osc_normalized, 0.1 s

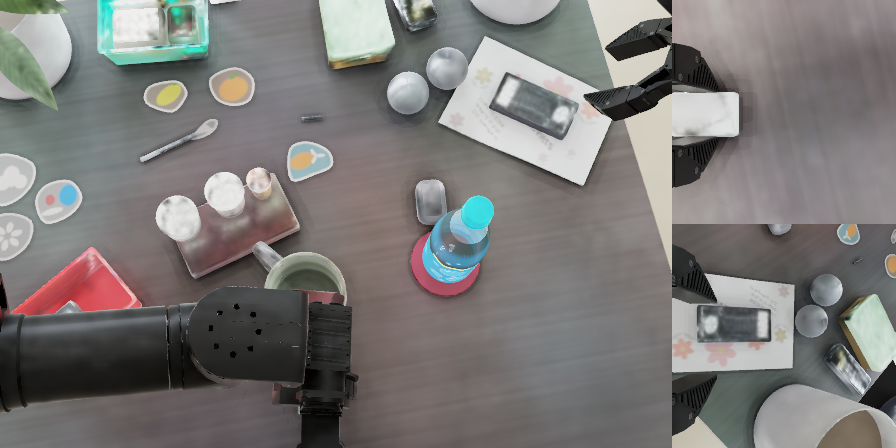R 574 -327 119, 26 43 -87, 85 -52 0, 69. L 234 61 19, -1 0 -100, 13 99 0, 40. Camera 182 41 967, 27 -2 -96, -9 -100 0

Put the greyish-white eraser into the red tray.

[0.000, 0.000, 0.000, 0.000, 0.000, 0.000, -0.27, 0.000, -0.001, 0.061, 0.000, 0.000, 0.000, 1.00]
